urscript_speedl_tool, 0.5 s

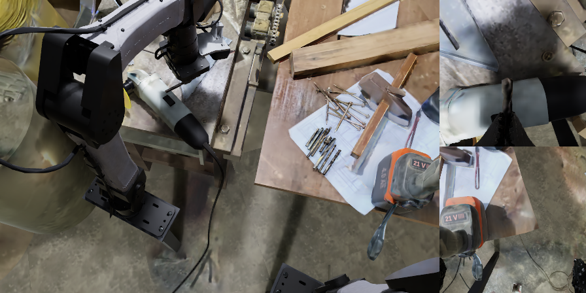R 480 499 139, 19 90 40, 89 2 -46, 94. L -74 689 440, -2 100 -2, 53 -1 -85, 6. Camera 801, 0 93 37, 100 0 0

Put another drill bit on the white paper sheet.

speedl(in_tool([0.000, 0.000, 0.000, 0.00, 0.00, 0.00]), a=5) # right
rq_move(0) # right
speedl(in_tool([0.097, 0.107, -0.002, 0.00, 0.00, -0.15]), a=5) # left
rq_move(255) # left
